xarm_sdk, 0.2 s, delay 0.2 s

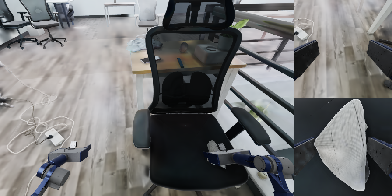R 510 -364 496, 58 7 -81, 13 -99 1, 86. L 570 386 463, 73 1 -68, 2 -100 1, 86. Base. Camera 112 -2 1210, 78 0 -63, 0 -100 0
right.set_servo_cartesian([510.3, -363.9, 496.1, 179.6, -35.6, 7.6])
right.set_gripper_position(850)
left.set_servo_cartesian([570.1, 386.4, 463.0, 179.4, -46.8, 1.7])
left.set_gripper_position(850)
base.move(0.0, 0.0, 0.0)

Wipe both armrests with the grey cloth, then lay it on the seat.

right.set_servo_cartesian([510.7, -362.8, 494.0, 179.7, -35.5, 7.9])
right.set_gripper_position(215)
left.set_servo_cartesian([570.0, 386.3, 462.9, 179.3, -46.8, 1.7])
